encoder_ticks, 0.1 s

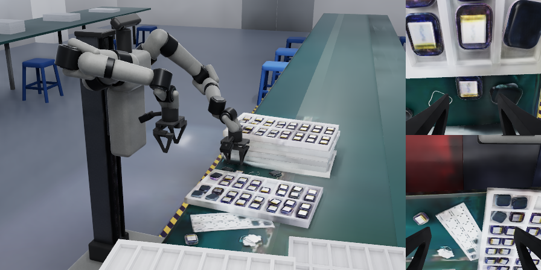R joints -26 107 -15 -139 -22 -60 -59, 296 -263 239, 0 -1 -100, 0 100 -1, 89. L joints -42 31 -65 -108 -33 57 -76, 430 61 69, 3 0 -100, -100 9 -3, 51. Camera 930 -1647 828, -33 88 -34, 94 35 0
1757,3262,1878,472,1798,1368,1381,89,1565,2406,1311,823,1673,2700,1183,51

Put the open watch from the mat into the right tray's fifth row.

1757,3262,1878,472,1798,1368,1381,89,1570,2416,1328,840,1678,2691,1181,53
